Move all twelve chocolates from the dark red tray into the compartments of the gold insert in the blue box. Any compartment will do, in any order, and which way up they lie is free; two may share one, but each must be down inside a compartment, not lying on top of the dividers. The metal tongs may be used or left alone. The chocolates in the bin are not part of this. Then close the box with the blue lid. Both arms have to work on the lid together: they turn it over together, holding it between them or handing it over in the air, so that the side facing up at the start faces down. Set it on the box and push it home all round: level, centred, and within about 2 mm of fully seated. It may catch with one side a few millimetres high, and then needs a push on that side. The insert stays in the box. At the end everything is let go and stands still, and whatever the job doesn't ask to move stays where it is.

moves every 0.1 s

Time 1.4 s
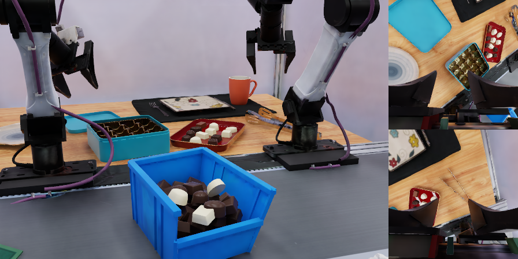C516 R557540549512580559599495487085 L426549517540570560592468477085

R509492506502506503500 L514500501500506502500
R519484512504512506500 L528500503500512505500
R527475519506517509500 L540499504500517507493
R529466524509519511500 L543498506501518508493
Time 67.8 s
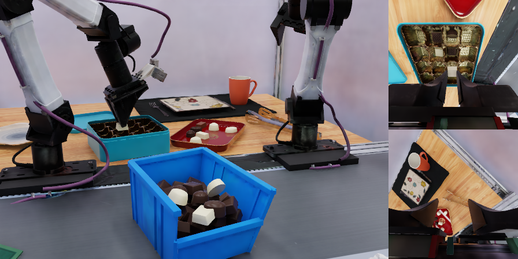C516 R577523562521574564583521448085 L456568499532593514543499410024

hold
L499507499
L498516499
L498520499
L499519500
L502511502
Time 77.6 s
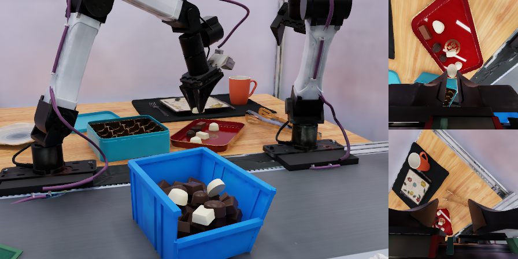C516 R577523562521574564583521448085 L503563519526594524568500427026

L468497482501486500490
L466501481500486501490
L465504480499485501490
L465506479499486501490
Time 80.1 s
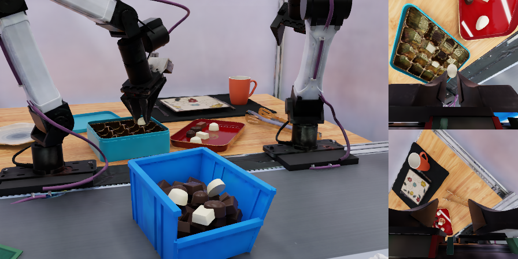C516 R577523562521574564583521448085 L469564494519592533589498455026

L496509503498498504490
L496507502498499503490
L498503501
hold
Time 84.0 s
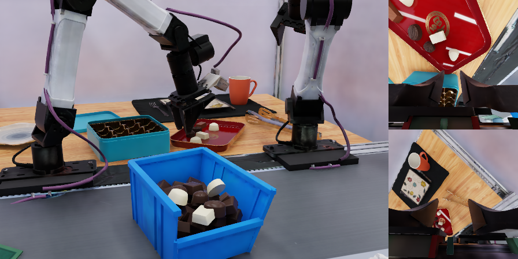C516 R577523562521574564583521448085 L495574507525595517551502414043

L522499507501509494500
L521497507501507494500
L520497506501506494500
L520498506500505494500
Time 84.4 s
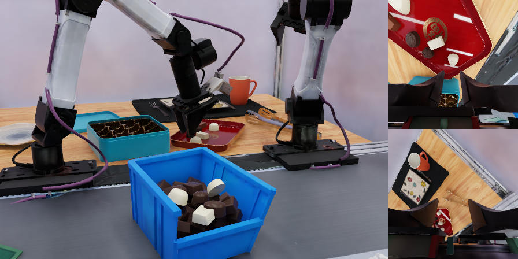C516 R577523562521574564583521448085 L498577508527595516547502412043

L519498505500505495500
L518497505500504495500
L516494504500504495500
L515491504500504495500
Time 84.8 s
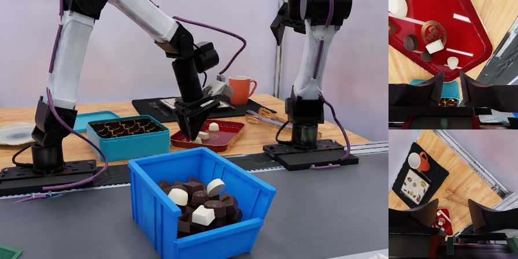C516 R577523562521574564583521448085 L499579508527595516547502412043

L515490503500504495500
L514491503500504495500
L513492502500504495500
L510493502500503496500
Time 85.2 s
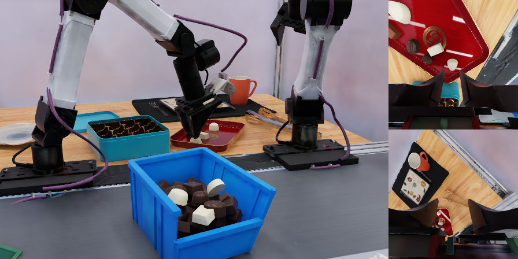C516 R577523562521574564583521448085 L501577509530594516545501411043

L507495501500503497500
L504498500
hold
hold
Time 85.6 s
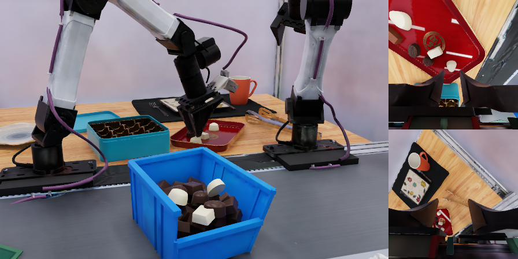C516 R577523562521574564583521448085 L503577509532594515543500410043

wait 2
L501504501
L502506502
L503508502
L503509502
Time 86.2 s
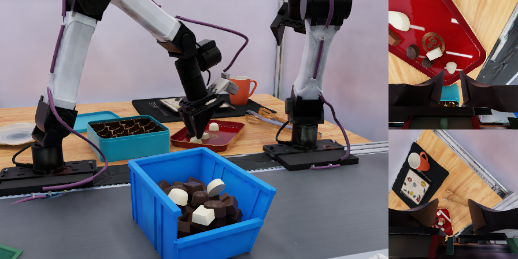C516 R577523562521574564583521448085 L503579509532594514543499410043

L502508502
L502506502
L501505501
L499506500
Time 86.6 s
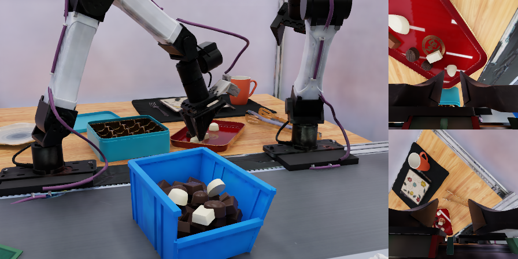C516 R577523562521574564583521448085 L505580510533593515543500410043

L498506499
L497506498
L496505498
L496505497
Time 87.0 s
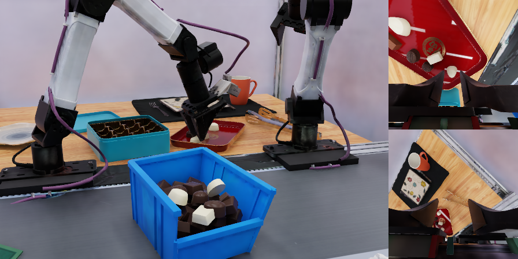C516 R577523562521574564583521448085 L505580510533593516543500410043

L495505497
L495505497
L495505497
L495505497
L495505497
L497503499
hold
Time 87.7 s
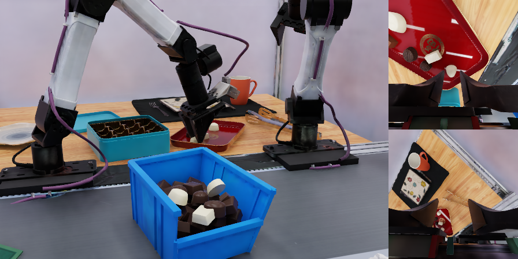C516 R577523562521574564583521448085 L504581510532594515543500410043

hold
hold
hold
L500499501500499500476
L500499501500499500476
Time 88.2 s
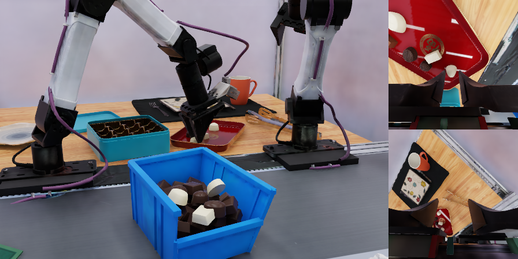C516 R577523562521574564583521448085 L504581510532594515543500410031

L500499501500499500482
L500499500500499500494
L500499500500499500494
L500499500500499500494
L499487500500499500504
L498474500
L490463500
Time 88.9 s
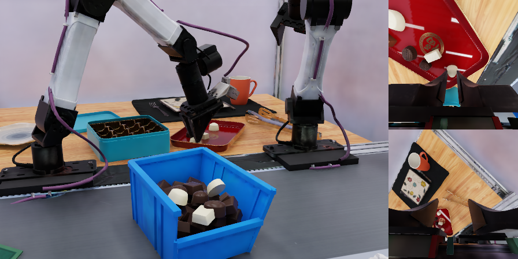C516 R577523562521574564583521448085 L503581509531594514543499410025

L484452501
L478445501
L473443503502500497500
L466453504502500498500
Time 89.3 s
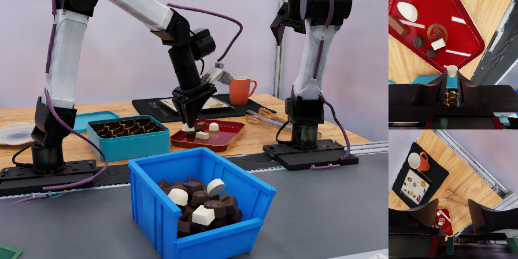C516 R577523562521574564583521448085 L498569509531594515545500411025

L460465501
L455478498
L450489494499503500500
L449495492498504500500
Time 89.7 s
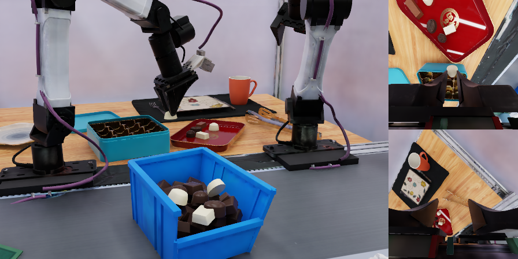C516 R577523562521574564583521448085 L485563510531594517547501412025

L452495493499504500500
L454495493499505499500
L455494493499505499500
L454495493499505498500
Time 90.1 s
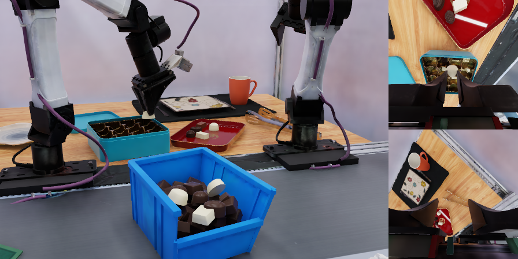C516 R577523562521574564583521448085 L470562510530594517548501412025

L456496492499505499500
L469497492499506499500
L475500491499506499500
L479503491498506498500
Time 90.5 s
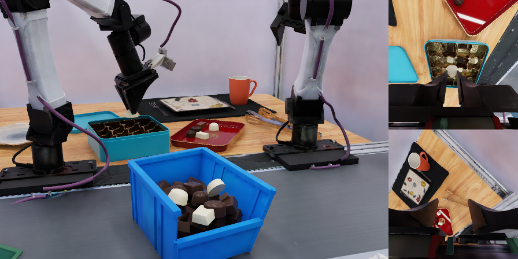C516 R577523562521574564583521448085 L460562510530594517547501412025

L477506491498505498500
L481503492499504498500
L487503493499505498500
L492504493499505498500
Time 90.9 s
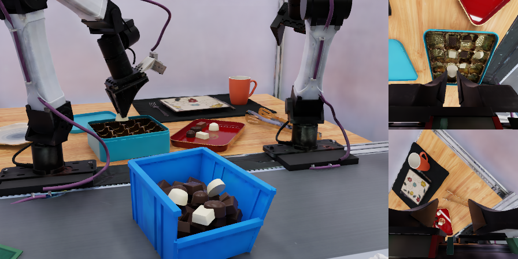C516 R577523562521574564583521448085 L454564510530594517547501412025

L493506494499504498500
L494507494499503498500
L495506496500503497500
L496504498501503496500
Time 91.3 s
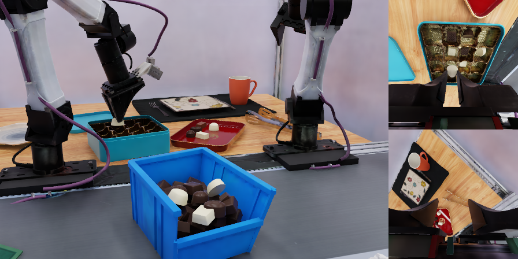C516 R577523562521574564583521448085 L451567508529595514546499411025

L496503499502503496500
L499501499502503496500
L501498499502503496500
L503497500502503496500
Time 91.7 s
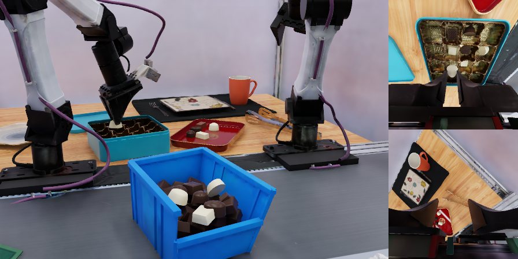C516 R577523562521574564583521448085 L450568508529595514546499411025

L502497499501502497500
L502497499501502497500
L502497499501502497500
L501497499501502497500
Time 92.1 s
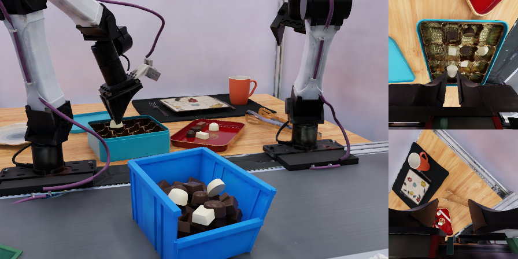C516 R577523562521574564583521448085 L451568508531594515545499411025

L501498499
hold
hold
hold
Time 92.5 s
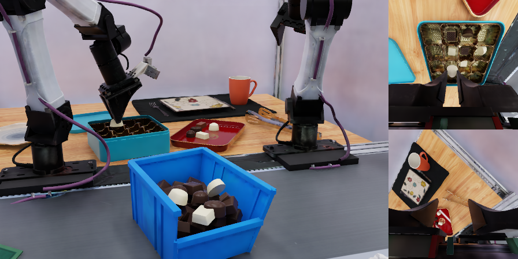C516 R577523562521574564583521448085 L451567508533593515544499410025

hold
hold
L499508500
L498516501
L498519501
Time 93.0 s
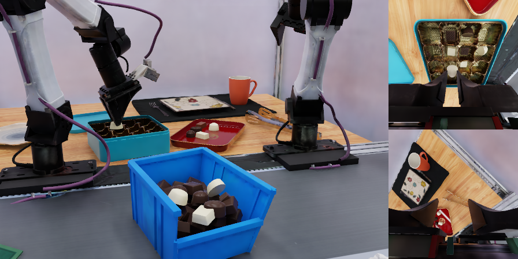C516 R577523562521574564583521448085 L451570507533593515544499410025

L499518503
L501511504
L501507505
L501507505
L501507505
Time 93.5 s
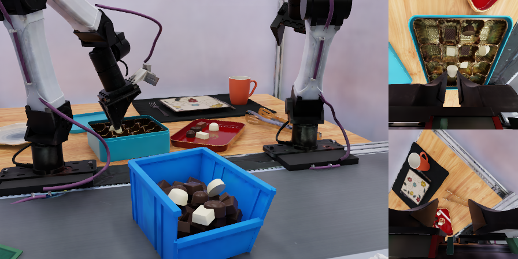C516 R577523562521574564583521448085 L450572507533593514544498410025

L501507505501500500514
L501507505501500500507
L500507504
L500503502
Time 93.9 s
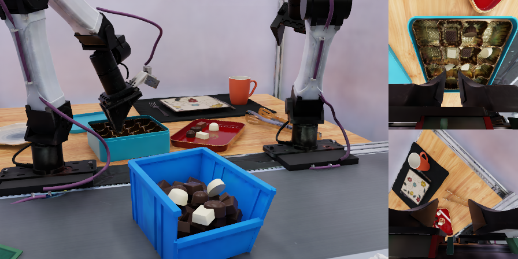C516 R577523562521574564583521448085 L451574508533593515544499410033

hold
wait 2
L500487501
L501474501
L510464503500507501500
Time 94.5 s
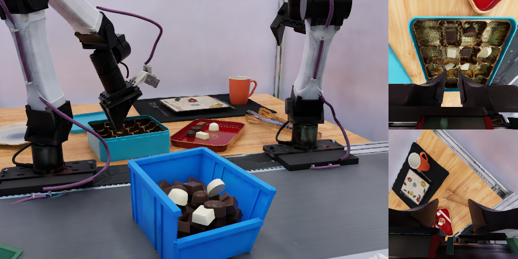C516 R577523562521574564583521448085 L451572508533593514543499410033

L518456504500513500500
L529465503500519501500
L536480498497522502500
L539494495495523502500
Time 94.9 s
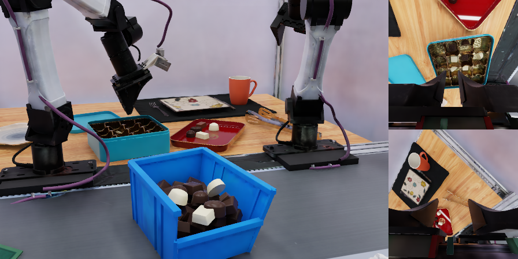C516 R577523562521574564583521448085 L458562513535593514531503405033

L540497497495522502500
L541495501497521500500
L543494503498521500500
L544494503499522499500
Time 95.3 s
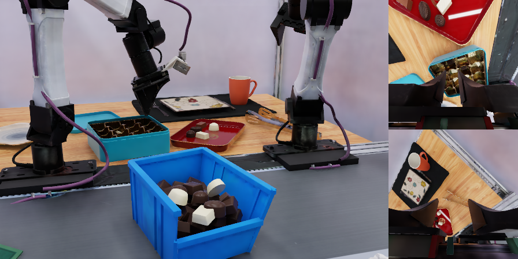C516 R577523562521574564583521448085 L472564515535593503508500400033

L543495503499522499500
L542497502498523500505
L542499502498523500505
L541502501498523500505
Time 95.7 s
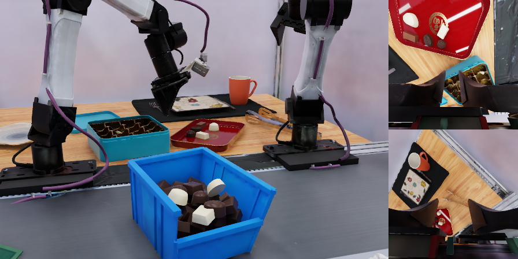C516 R577523562521574564583521448085 L486565519536593496487501401037

L540505499497523500500
L538507498497523500500
L537507499497522500500
L526504495497517500500
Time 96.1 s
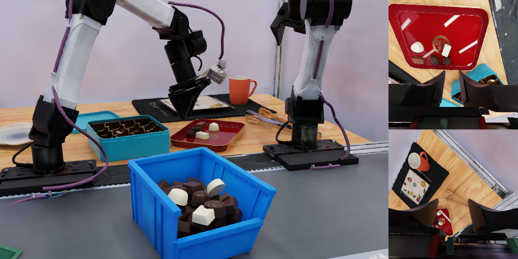C516 R577523562521574564583521448085 L498570522534593489467501406037

L522503494497516501500
L518502493497514501500
L520502495497514500500
L516503492497512501500
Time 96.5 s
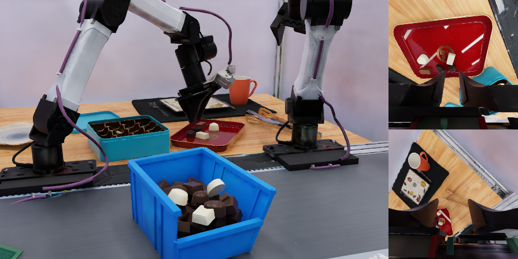C516 R577523562521574564583521448085 L503572523533593486457502410037

L512503490497509501500
L510501490497506501500
L509500492497504500500
L509500493497502500500
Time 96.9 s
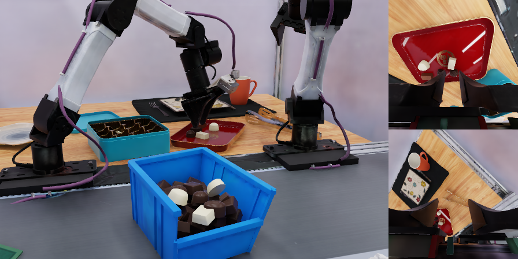C516 R577523562521574564583521448085 L506576523531594483451501413038

L509501493497502500500
L510501494497502500500
L511500495
L510498494
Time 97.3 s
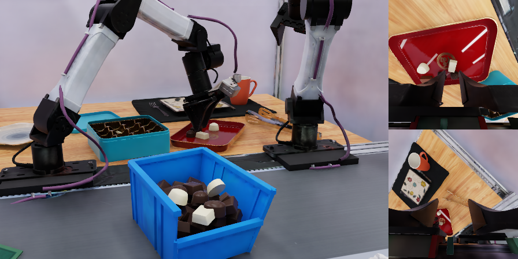C516 R577523562521574564583521448085 L507578523530594482451499413038

L508495494
L507493493
L507493494
L507493493
L507493493
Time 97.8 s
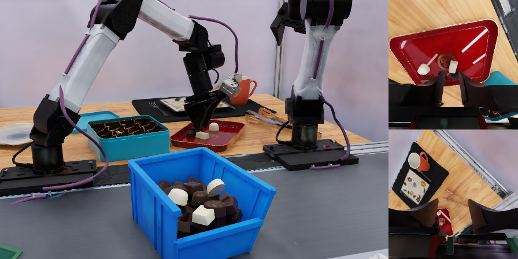C516 R577523562521574564583521448085 L508578523531593482450500413038

L505495493
L501497493
L497500495
L496501497
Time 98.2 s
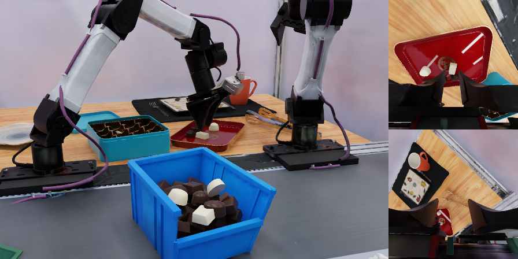C516 R577523562521574564583521448085 L510576522531593481449499414037

L497501499
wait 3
L498504501500501500500
L497506502500502500500
L497508502500503500500
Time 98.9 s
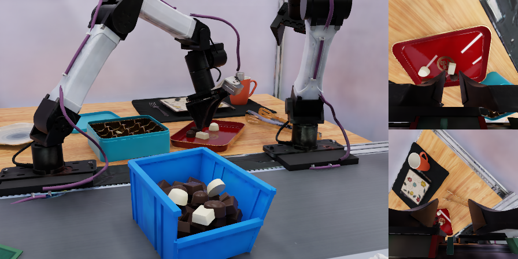C516 R577523562521574564583521448085 L509577521531593480449498414038

L497511501500503500500
L497513501
L497512502
L497512502
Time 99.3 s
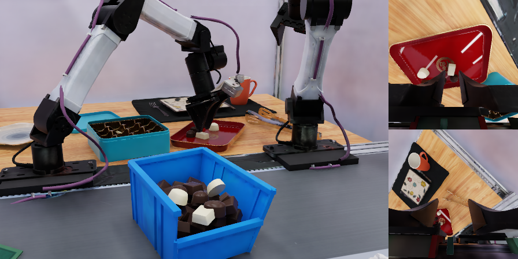C516 R577523562521574564583521448085 L509578521530593479447498415038

L497512502
L497510502
L497509501
L497508502
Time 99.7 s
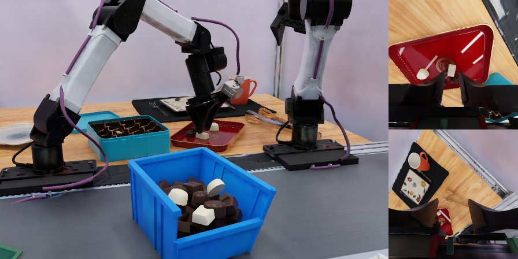C516 R577523562521574564583521448085 L509579521530593479447498415038

L497508502
L497507501
L497506501
L498504502
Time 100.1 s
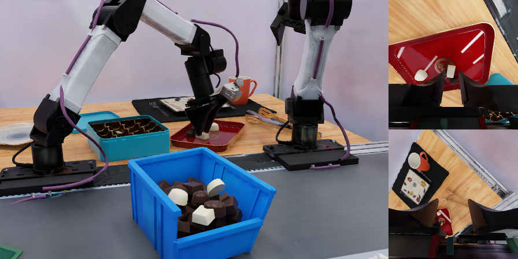C516 R577523562521574564583521448085 L509581521530593479447498416038

L499501503
hold
hold
hold
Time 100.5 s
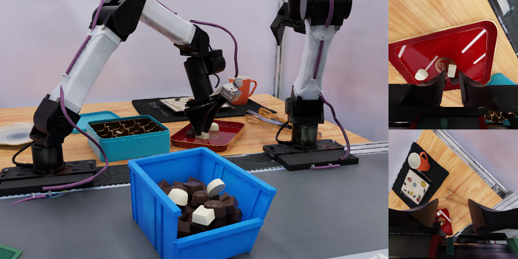C516 R577523562521574564583521448085 L508581522530593479447499415038

hold
L500500499500500500474
L500500499500500500474
L500500499500500500481
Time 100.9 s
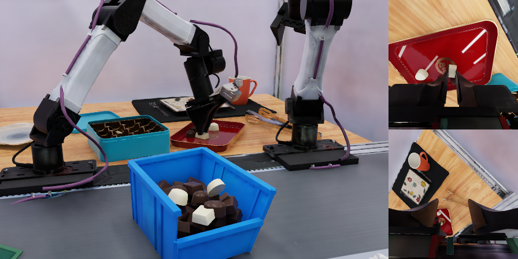C516 R577523562521574564583521448085 L508581522530593479447499416020

L500500499500500501493
L500500499500500501493
L500500499500500500493
L499488499
L498476499
L491465499500493501490
L484455501500485500490
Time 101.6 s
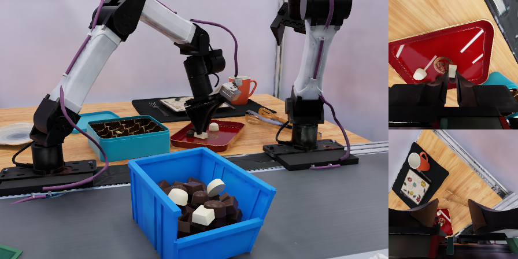C516 R577523562521574564583521448085 L507580521529593478448496415020

L477450503502478499490
L469446506503474498490
L462453505503472499490
L460462505503471500490
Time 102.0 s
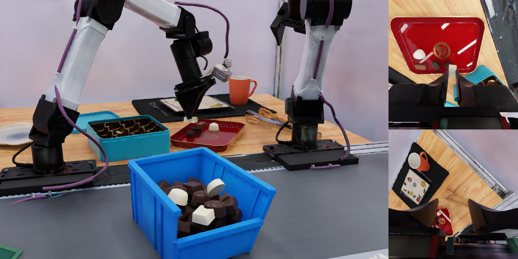C516 R577523562521574564583521448085 L499568521534593484467496406020

L457474505502471501490
L457480506503471501490
L457484509504471501490
L458485511506471500490
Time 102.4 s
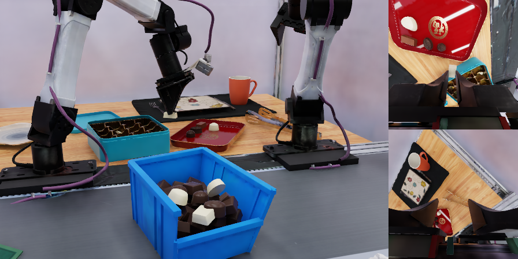C516 R577523562521574564583521448085 L485565520535593490492493401020

L458486511506471500490
L458487512507472500490
L458488512507472500490
L459489512507473500490
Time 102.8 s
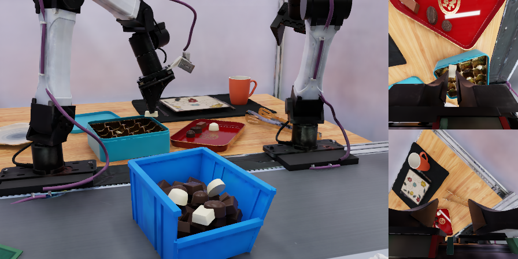C516 R577523562521574564583521448085 L472564520535594500518493402020

L471490511506479500490
L474491511506481501490
L478494511506483501490
L476496509506483501490
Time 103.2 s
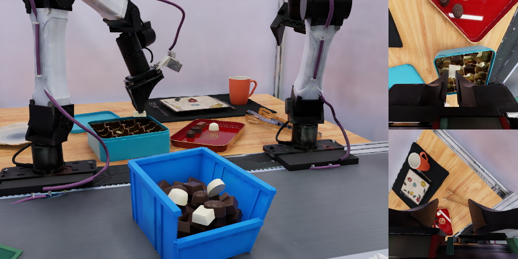C516 R577523562521574564583521448085 L464565520534594506534493406020

L478494509506486501490
L483494510507490501490
L488496511507493501490
L489499509506495501490
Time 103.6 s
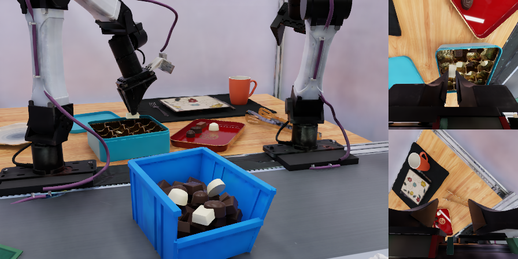C516 R577523562521574564583521448085 L460565520534594509540494409020

L489499509506496501490
L489498509506497501490
L489498510506498501490
L491497510506498500490
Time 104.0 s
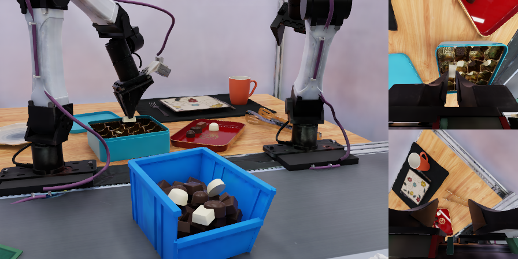C516 R577523562521574564583521448085 L457568520533594509543493410019

L493495509507499500490
L496493509507499500490
L497492508506500500490
L498490509507500500490
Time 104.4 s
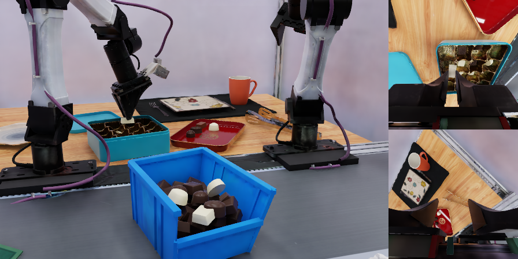C516 R577523562521574564583521448085 L456569520533594509543494410019

L498491509506500500490
L498491508506499500490
L498494506504499501490
L498498504
